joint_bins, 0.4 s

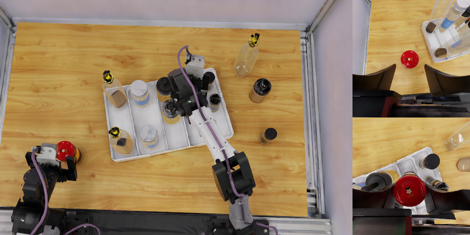R joints 27 116 95 -34 22 29, 467 -125 112, 64 -9 -76, -14 -99 0, 66. L joints -6 25 32 -38 -2 -2, 208 285 171, 86 -7 -51, -8 -100 1, 88. Camera 17 -92 1465, 25 1 -97, 3 -100 0

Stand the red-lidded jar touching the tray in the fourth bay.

128 127 127 128 128 128 160 128 128 128 128 128 128 249
